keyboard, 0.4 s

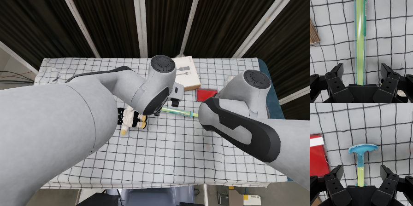R 275 647 197, 0 100 0, -19 0 -98, 71. L 28 647 241, 0 100 0, -18 0 -98, 71. Camera 724, 1 93 36, 100 -1 0

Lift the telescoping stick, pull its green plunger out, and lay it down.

R> x1 L> x1
